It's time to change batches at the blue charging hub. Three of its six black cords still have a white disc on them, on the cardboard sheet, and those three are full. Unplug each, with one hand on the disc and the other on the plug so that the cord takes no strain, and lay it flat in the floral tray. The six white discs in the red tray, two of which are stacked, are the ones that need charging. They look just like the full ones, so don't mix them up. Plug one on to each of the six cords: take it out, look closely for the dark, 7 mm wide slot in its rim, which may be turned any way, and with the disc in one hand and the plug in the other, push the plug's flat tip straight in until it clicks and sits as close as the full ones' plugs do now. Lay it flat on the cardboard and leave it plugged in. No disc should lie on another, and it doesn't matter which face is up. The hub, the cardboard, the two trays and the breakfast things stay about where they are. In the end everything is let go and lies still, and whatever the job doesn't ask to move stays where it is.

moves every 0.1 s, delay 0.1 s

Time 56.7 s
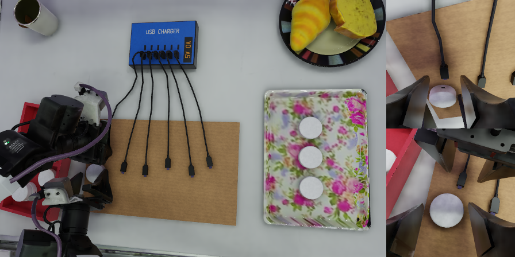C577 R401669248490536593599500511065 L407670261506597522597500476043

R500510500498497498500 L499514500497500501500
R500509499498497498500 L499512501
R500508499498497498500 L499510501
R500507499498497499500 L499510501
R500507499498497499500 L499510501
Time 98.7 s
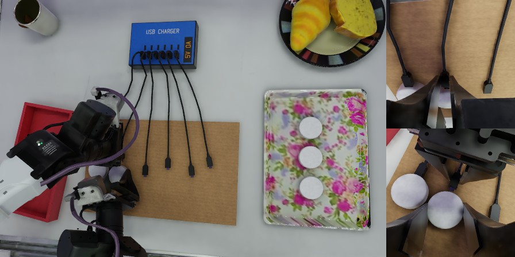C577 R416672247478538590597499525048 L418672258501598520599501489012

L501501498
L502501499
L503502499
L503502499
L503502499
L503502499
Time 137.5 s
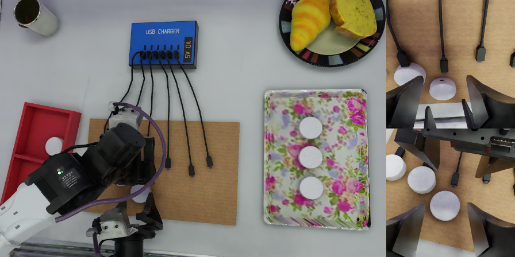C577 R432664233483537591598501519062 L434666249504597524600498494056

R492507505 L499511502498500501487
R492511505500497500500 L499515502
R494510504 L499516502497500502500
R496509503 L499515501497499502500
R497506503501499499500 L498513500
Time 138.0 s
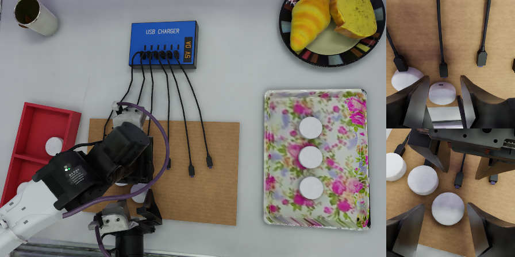C577 R430668235481538591598502520062 L434669250502598522600499494043

R499507503501499498500 L499511501
R501508502501499497500 L499510501498499501500
R502507502501499497500 L498510500
R502507501500500497500 L497511499497499502500
R503505501 L497508499
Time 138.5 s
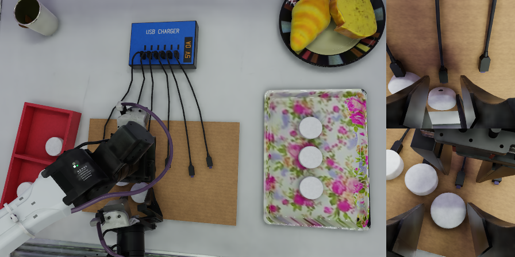C577 R430670236482538591598501520062 L434672250501598521600500494043

R502504500 L498505500
R502501500 L498504500
L498504500
L498504500
L498503500
L498502500
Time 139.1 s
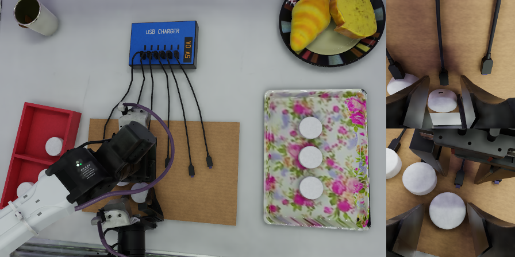C577 R430671236482538591598500519062 L434673249500598520600501494043

hold
hold
hold
hold
hold
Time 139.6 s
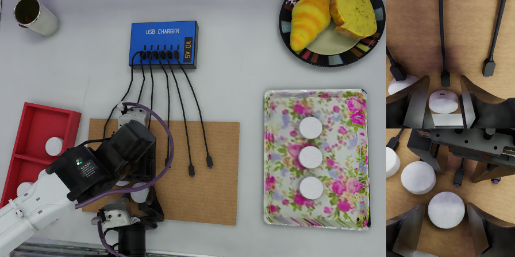C577 R431671236482539591598499520062 L434673250500598520600501494043

R500500500501500500474 L501500499500500500460
R500500500501500500474 L501500499500500500460
R500500500500500500481 L501500499500500500471
R500500500500500500488 L501500499500500500489
R500500500500500501488 L501500499500500500489
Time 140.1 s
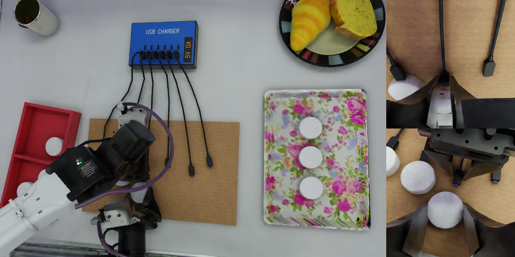C577 R431671236482539591598498520049 L434673250500598520600501494012

R500500500500500501488 L501500499500500500489
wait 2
R499498501500499500490 L499498503
R499496501 L497497505501500501490
R498494507 L497496511502500501490
R497493513500498500490 L497495516503500501490
R497492518 L495495520504500501490
R497492519500499502490 L493497520504500501490
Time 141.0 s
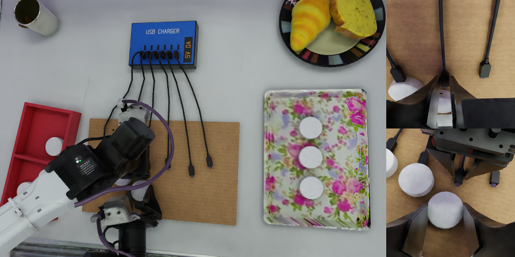C577 R432671239483539590598496520049 L435672253501598521600500495012

R495492516 L493498517504501502490
R493492511500499503490 L495499514504501502490
R493494509500499503490 L497499513503501502490
R493496508500500503490 L497499512503501501490
R495498508500500503490 L497498512
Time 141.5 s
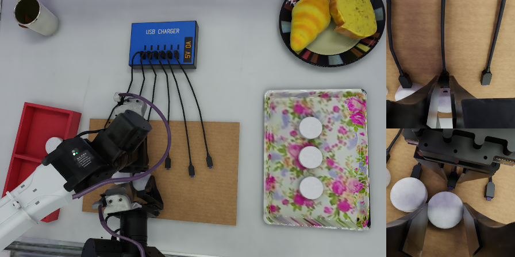C577 R432670244483539591598497519049 L434672256500597523600500497012

R496501507 L496499508501501501490
R497503505500500502490 L497499505
R497503503 L498499504
R497502501 L498499502
R498500501 L498499502
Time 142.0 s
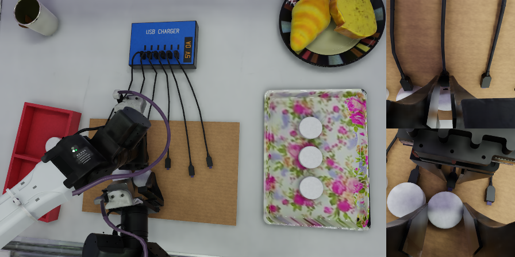C577 R432671245484539591598498518049 L433672257500597523600500497012

R498500501 L497499502
L497499503
L497499503
L498499502
L498499502
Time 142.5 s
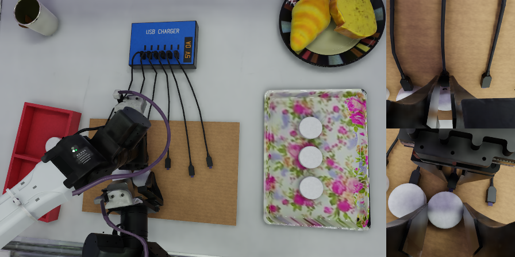C577 R432671245483538591598499519049 L433672257500597523600501496012

L498499502
L498499502
L499499502
hold
hold
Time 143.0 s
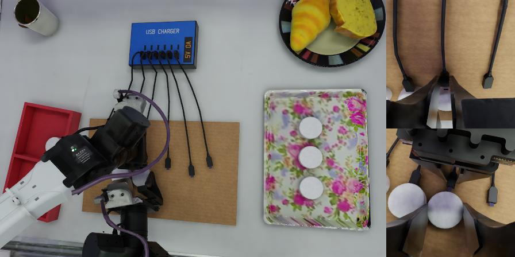C577 R432671246483539591598499519049 L433672257500597523600501496012

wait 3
L500500498498500500490
L500500497
L499501495497500500490
L498502493496500500490
L498503491495500500490
L499503490495500499490
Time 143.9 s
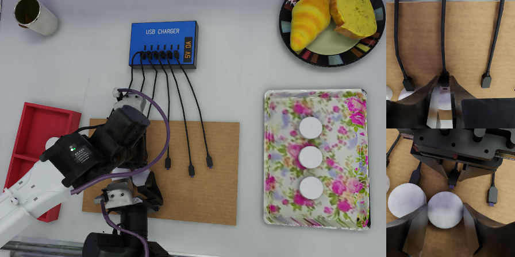C577 R432671246483539591598499519049 L433672258500597524600501496012

L500503490495500499490
L500503491495500499490
L500503492495500499490
L500503492496500499490
L500502493496500499490
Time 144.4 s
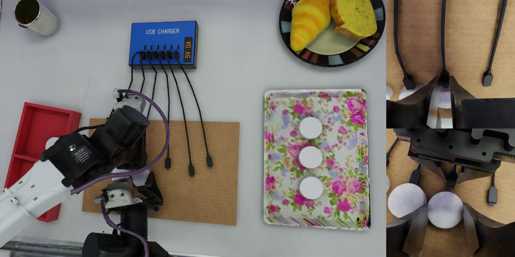C577 R432671246483539591598499519049 L433672257500598522600501496012

L500502493497500499490
L500502494497500499490
L500502495
L500502495
L500502496
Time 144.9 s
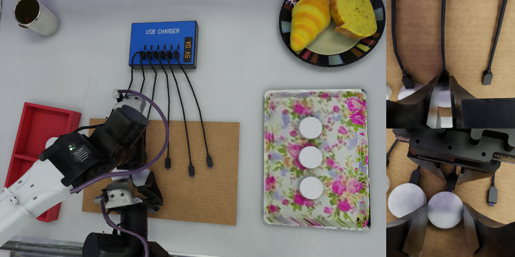C577 R432671246483539591598499519049 L433672256501598521600500496012

L499502496
L499502496
L499502497
L499502497
L499502497
L499502497
L499502497
L500502498
L500501498
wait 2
R501500500500501499490 L500500497498500500490
R501499501 L499500494497500500490
R502499502 L499500492496500500490
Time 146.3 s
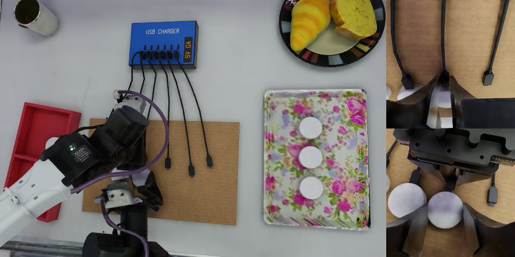C577 R432671245483539591598499519049 L433672256501598520600500496012

R502499503501502499490 L499500490495500501490
R503498503 L498501487494500501490
R503498504 L497501485493500502490
R504498505501503500490 L497501482492501502490
R505497506501503500490 L497501479491501502490
R505497507502504500490 L497501478491501502490
R505497507502504500490 L497501476490501502490
R505497507502504500490 L497501477490501502490
R505497507501504500490 L497501478491501502490
R505498506501503500490 L498501480492501502490
R504498506501503499490 L498501482493501502490
R503499504501502499490 L498500489496500502490
R502499502 L499500494498500501490
R501500501500501499490 L499500496
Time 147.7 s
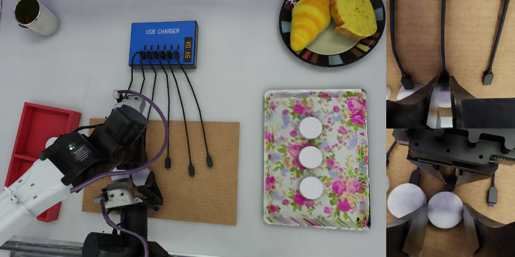C577 R432671246483539591598499519049 L433672256502598520600499496012

R500500500 L499500499500500502490
R499500499 L498500501501500502490
R499500498500499500490 L498499504502500502490
R499500498 L498499504502500502490
R499500498 L498499505503500502490
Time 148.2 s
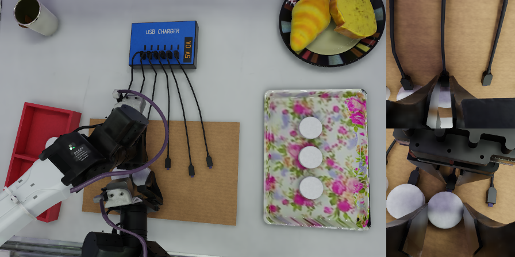C577 R432671246484539591598498518049 L433672256502598520600499496012

R499500498 L498499502501500502490
R499500498 L498500499500500501490
R499500498 L498500497499500501490
R498500498 L498500496
R499500498 L498500497
R499500498 L498500497
R499500498 L498500497
R499500498 L498500497
R499500498 L498500497
R499500498 L498500497
R499500498 L498500497
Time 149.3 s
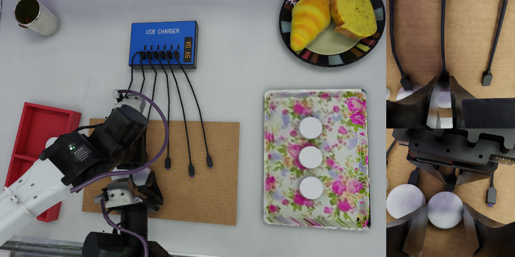C577 R432671246484538591598499518049 L433672256502598520600499496012

R499500498 L498500497
R499500498 L498500497
R499500498 L498500497
L498499497
L499499497
L499499497
L499499497
L499499498
L499499498
L499499498
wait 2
